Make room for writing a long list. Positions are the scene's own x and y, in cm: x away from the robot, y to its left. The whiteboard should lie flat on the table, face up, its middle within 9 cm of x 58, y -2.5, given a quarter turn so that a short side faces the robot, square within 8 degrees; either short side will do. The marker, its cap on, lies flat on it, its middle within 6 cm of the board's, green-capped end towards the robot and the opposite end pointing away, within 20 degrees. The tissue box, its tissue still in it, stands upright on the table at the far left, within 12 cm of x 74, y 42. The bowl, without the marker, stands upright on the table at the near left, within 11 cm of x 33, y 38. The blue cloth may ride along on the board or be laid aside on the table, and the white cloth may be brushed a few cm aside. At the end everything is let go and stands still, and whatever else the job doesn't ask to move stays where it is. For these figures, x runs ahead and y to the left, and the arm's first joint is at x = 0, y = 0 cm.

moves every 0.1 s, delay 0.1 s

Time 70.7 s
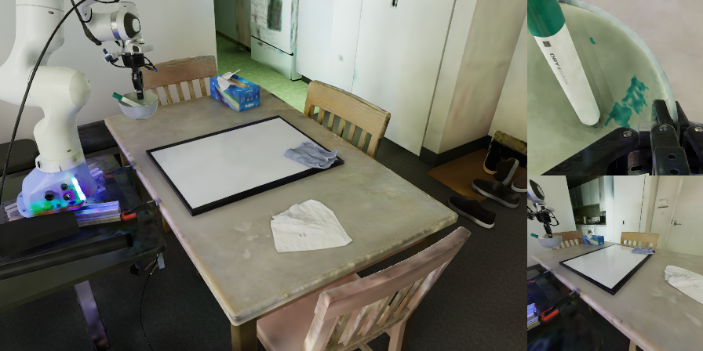C533 R379676657505598480485521597006e364544572

R507503505499497502495
R505503505499497502495
R504503504
R502502502
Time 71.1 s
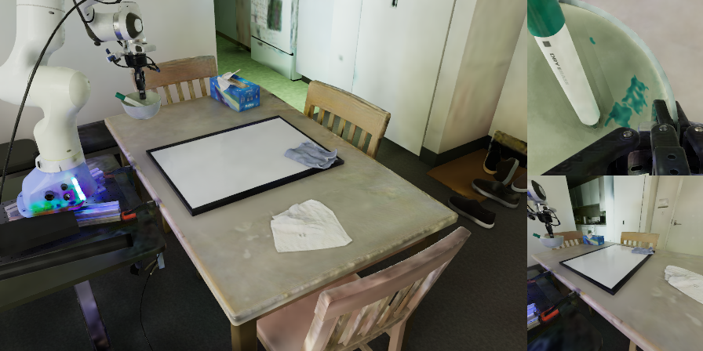C533 R381676658505598480483520596006e365545572

hold
R497499499
R496498498
R496498498
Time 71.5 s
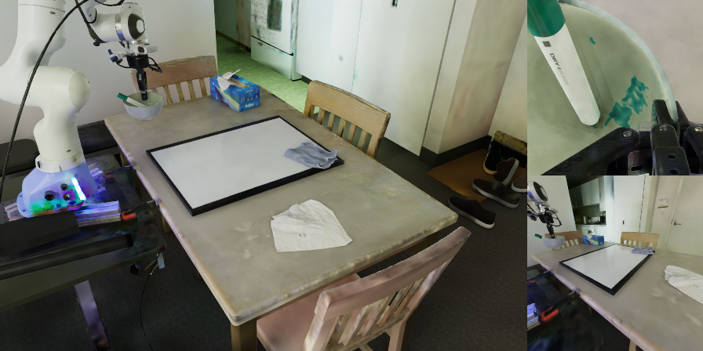C533 R381677659504598480482521596006e366546573

R498498498
R499498498
R499499498
R499499499
